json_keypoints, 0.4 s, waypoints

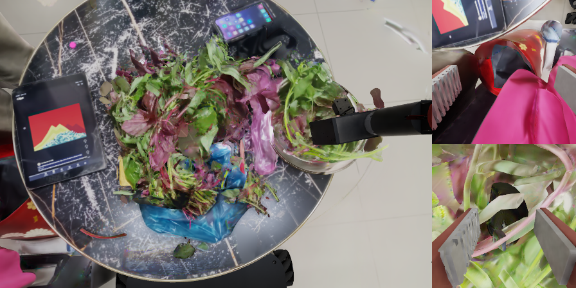R 541 -265 71, 26 3 -96, 15 -99 1, 40. L 401 411 164, 31 0 -95, -95 -3 -31, 70. Camera 360 18 648, 26 -7 -96, -6 -100 5
{"right": {"points": [509.0, -268.4, 187.2, 536.0, -234.9, 71.2, 545.0, -294.3, 71.7]}, "left": {"points": [363.7, 411.5, 278.0, 358.0, 409.9, 150.0, 443.6, 412.4, 177.7]}}

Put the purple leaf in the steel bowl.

{"right": {"points": [514.9, -259.3, 218.0, 540.3, -210.0, 103.4, 553.6, -293.7, 101.7]}, "left": {"points": [363.8, 409.3, 277.2, 358.1, 407.7, 149.1, 443.7, 410.1, 177.0]}}
